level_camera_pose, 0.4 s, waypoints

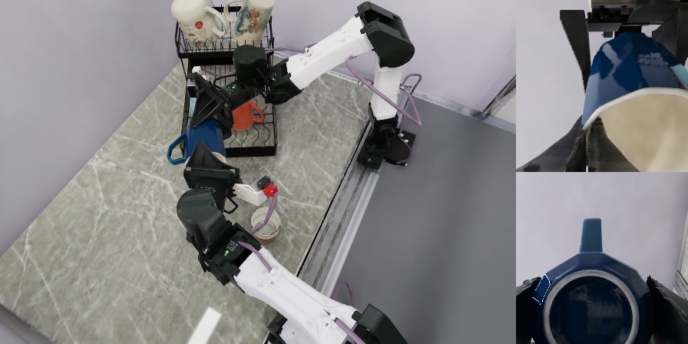R -135 577 442, -78 3 -62, 2 100 2, 73. L -112 540 372, 12 1 99, 3 100 -2, 6. Camera 862, -1 86 51, 100 1 0
R466644361422503438502600502073 L472635343512501599503600498006

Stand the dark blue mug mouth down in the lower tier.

R466639361422497438497600500033 L473640341515506599510599493022
